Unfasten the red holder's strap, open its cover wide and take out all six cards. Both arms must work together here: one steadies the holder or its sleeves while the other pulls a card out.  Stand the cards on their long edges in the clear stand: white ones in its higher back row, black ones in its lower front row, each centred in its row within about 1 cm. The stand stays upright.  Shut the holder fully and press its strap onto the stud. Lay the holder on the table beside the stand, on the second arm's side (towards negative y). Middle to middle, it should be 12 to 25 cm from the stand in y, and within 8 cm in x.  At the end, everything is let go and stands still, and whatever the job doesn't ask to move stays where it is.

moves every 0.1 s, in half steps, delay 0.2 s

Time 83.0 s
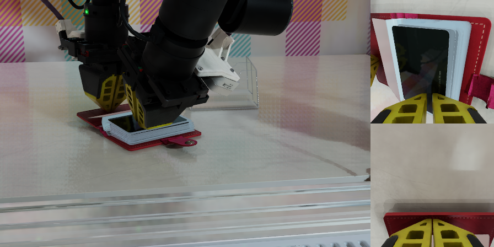C517 R473549415499600505578497562000 L487540392470584545550554432004

R517502496497500494500 L501506494
R516490498497500494500 L501506494
R516478498497500494500 L501506494
R514466498497502494500 L501506494
R518460490 L501506494
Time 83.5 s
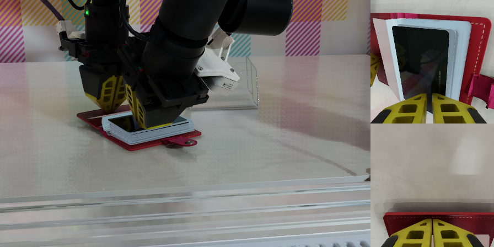C517 R473549415500600504578497562000 L487540392470584545550554432004

R516456484 L499506494
R517458478 L501504494
R522460471 L499504494
R523460467 L499504494
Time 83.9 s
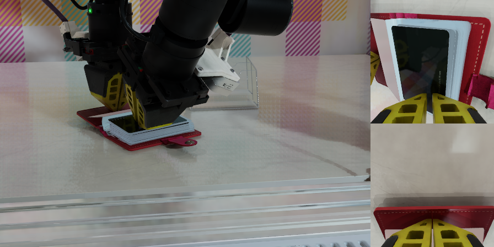C517 R475549414503600502578496562000 L487540391470584545550554432004

R514462476 L499506494
R507468479503502505500 L499504494
R505470477503502505500 L499504496
R506472475 L499504496
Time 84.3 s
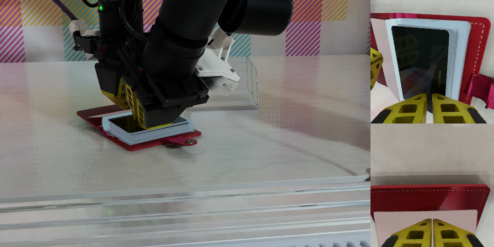C517 R480548412504600502578495562000 L487540391470584545550554432004

R506474475 L499506494
R504478474 L499504494
R503480476 L499504496
R503482476 L499504496
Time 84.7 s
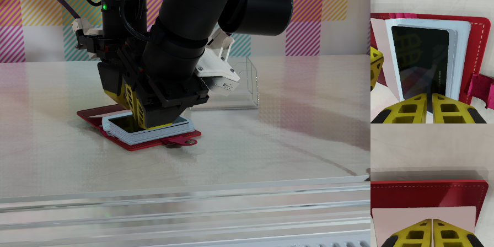C517 R480548411503600503578496562000 L487540391470584545550554432004

R503482476 L499504494
R503482476 L499504494
R503482476 L499504496
R503482476 L499504494
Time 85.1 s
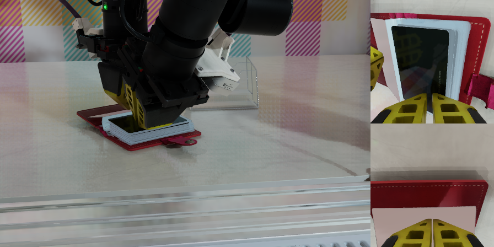C517 R480548411502600503579496562000 L487540391470584545550554432004

R503482476 L499504494
R503482476 L499504496
R503482476 L499506494
R503482476 L499504494
R501484478 L499504494
R499484480 L499504496
R497484481 L501504494
R496482483 L499504494
R494484487 L499504496
R491484489 L499504496
R489484490 L499504494
R489486492 L501504494
R487488494 L499504496
R484490496 L499504496
R482490498 L499504494
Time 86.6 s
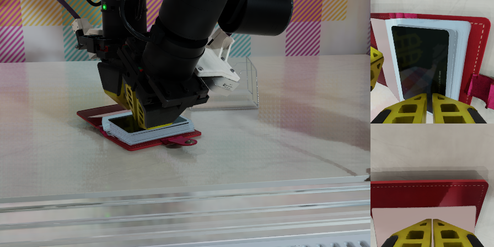C517 R480548411504600502579496562000 L487540391470584545550554432004

R480492499 L499504494
R480492501 L499504494
R477494503503500505500 L501506494
R475494507505500507500 L501504496
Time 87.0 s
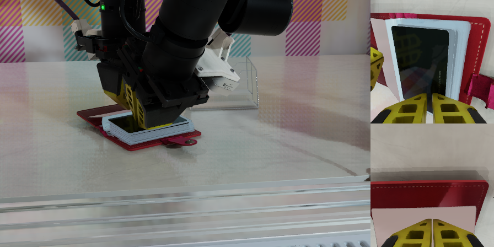C517 R480548411505600501578495562000 L487540391470584545550554432004

R475494509505500507500 L499504496
R475496509505500507500 L499504494
R473496508505500507500 L499504494
R475496507505500507500 L499504494
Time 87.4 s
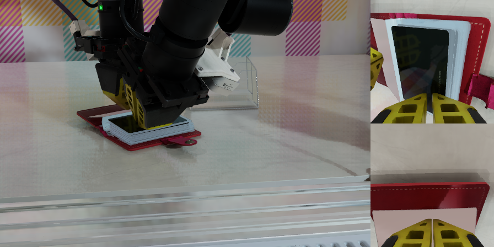C517 R480548412506600501578495562000 L487540391470584545550554432004

R477494505505500507500 L499504496
R479492505505500507500 L499504494
R479492503505500507500 L499504494
R500500500500500500500 L501504496
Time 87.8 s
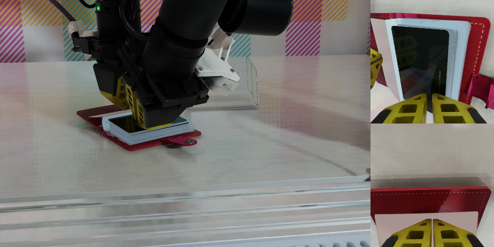C517 R479548412506600501578495562000 L487540391470584545550554432004

L501504496
L499504494
L499504496
L499504496
L499504494
L499504494
L499504494
L501504496
L501504494
L499504494
L499506494
R500486498 L499504494
R500474498 L499504494
R501458496498500500500 L499504494
R501442494496500497500 L501504496
R502434488491500495500 L499506494
R505432480485500492500 L499504496
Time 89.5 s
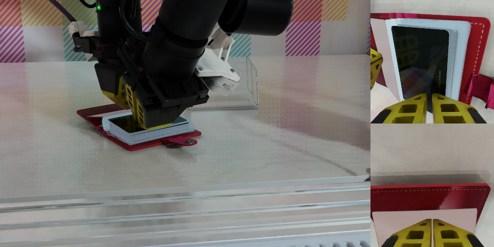C517 R480547411509600499578493562000 L487540391470584545550554432004

R512444469481500489500 L499504496
R517458462479500489500 L499504496
R520466460481500489500 L499504496
R513470467485500494500 L499504496
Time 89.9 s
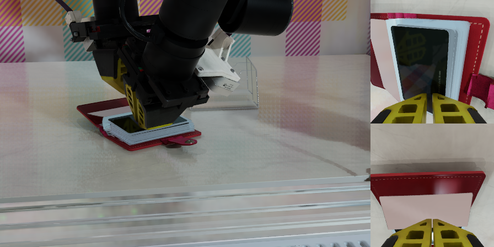C517 R482542409516598492578493562000 L487540391470584545550554432004

R506472475488500498500 L499504496
R499474478490500501500 L499504496
R497476481492500503500 L499504496
R496478483495500503500 L499504496
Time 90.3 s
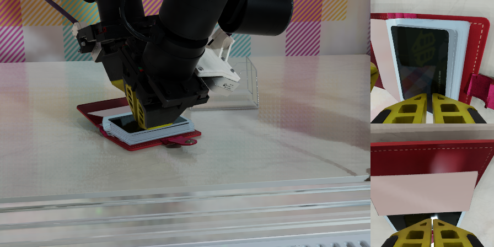C517 R485543405522596485578492562000 L487540391470584545550554432004

R498480484 L499504496
R498478486 L499504496
R498476488 L499504496
R491472491501500508500 L499504496
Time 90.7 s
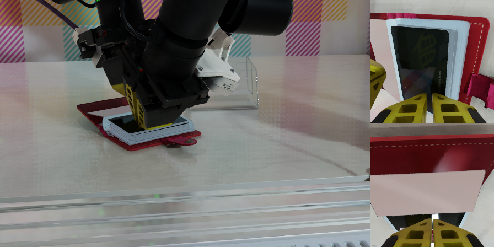C517 R486544404523596482578492562000 L487540391470584545550554432004

R489470490501500508500 L499504496
R487470492501500508500 L499504496
R487468494503500510500 L499504496
R487468494503500510500 L499504496
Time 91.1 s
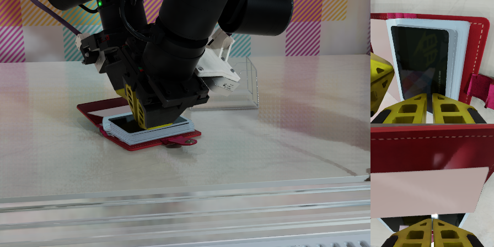C517 R487545403525595481578492562000 L487540391470584545550554432004

R488470498503500508500 L499504496
R490470501503500508500 L499504496
R494472503503500506500 L499504496
R493476505503500506500 L499504496
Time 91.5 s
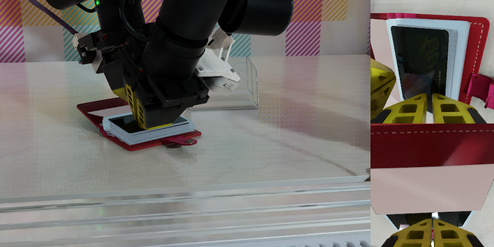C517 R486544402524595480578494563000 L487540391470584545550554432004

R495484503 L499504496
R500494502 L499504496
L499504496
L499504496
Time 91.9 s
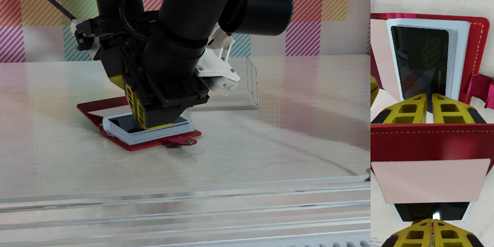C517 R485540402520596482578495563000 L487540391470584545550554432004

L499504496
L499504496
L499504496
L499504496
L499504496
L499504496
L499504496
R504508499498500498500 L499504496
R507516495494502497500 L499504496
R509522495494502497500 L499504496
R509528493 L499504496
R505524497 L499504496
R498524500 L499504496
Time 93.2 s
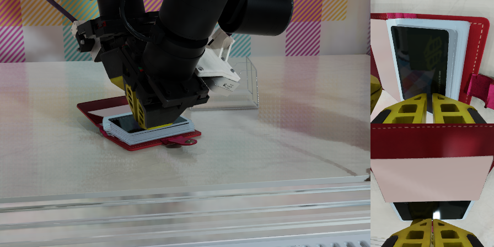C517 R486541401522596480578495562000 L487540391470584545550554432004

R494524503 L499504496
R493522505 L499504496
R489518507503500506500 L499504496
R489516509503500506500 L499504496
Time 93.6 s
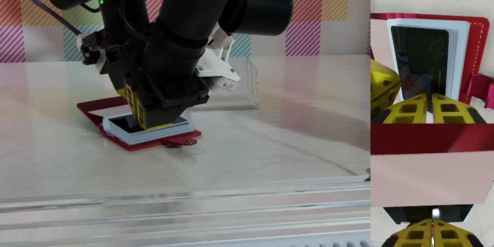C517 R488545400525594478578494562000 L487540391470584545550554432004

R491516507503500506500 L499504496
R491514507 L499504496
R491510507 L499504496
R491506509503500505500 L499504496
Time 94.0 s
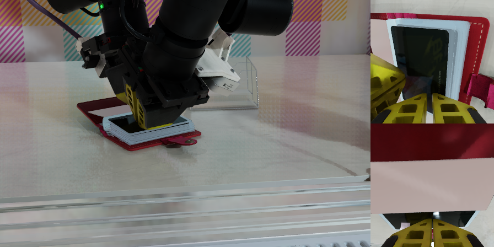C517 R488546400524595479578494562000 L487540391470584545550554432004

R491506507 L499504496
R491506507 L499504496
R493506507 L499504496
R495504505 L499504496
R497504504 L499504496
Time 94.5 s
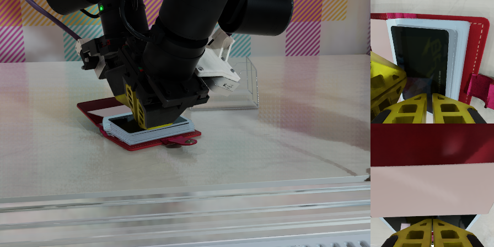C517 R487546401523595479578495562000 L487540391470584545550554432004

L499504496
L499504496
L499504496
L499504496
